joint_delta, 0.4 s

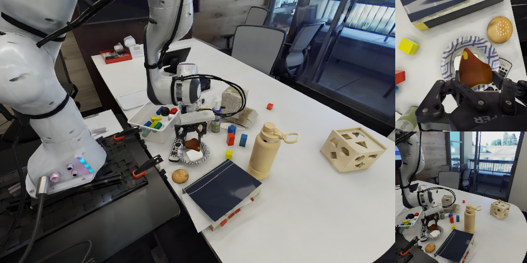R joints -8 37 2 -137 -54 163 -25, 405 -25 79, -10 -20 -97, -94 33 3, 70. Camera 81 -543 684, 43 62 -66, 82 -57 0

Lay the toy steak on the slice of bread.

R528533465519461541544460
